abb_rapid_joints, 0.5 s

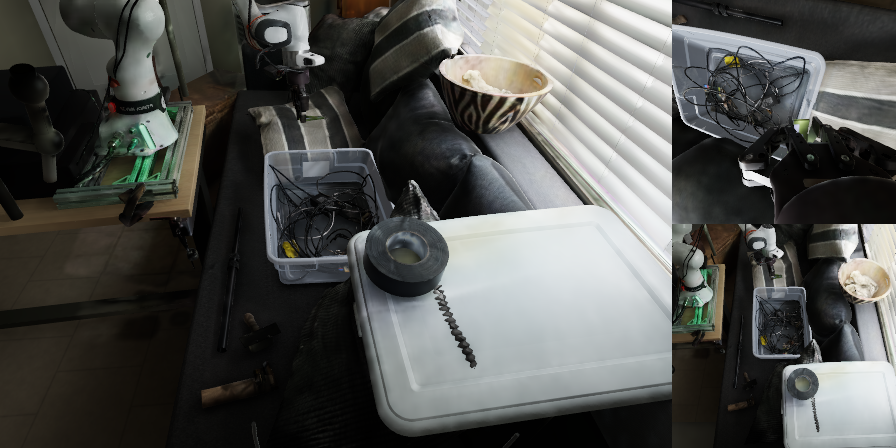R joints 65 38 -34 -133 21 156 4, 445 177 -46, 1 -23 -97, -21 95 -23, 38. Camera 366 -1152 624, 11 75 -66, 99 -15 0
MoveAbsJ [64.9,37.7,-33.5,-132.8,21.3,156.5,3.6], vmax, fine, tool0;
g_MoveTo 37.7;

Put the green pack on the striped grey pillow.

MoveAbsJ [67.6,48.2,-28.6,-106.6,16.3,141.6,15.4], vmax, fine, tool0;
g_MoveTo 0.0;
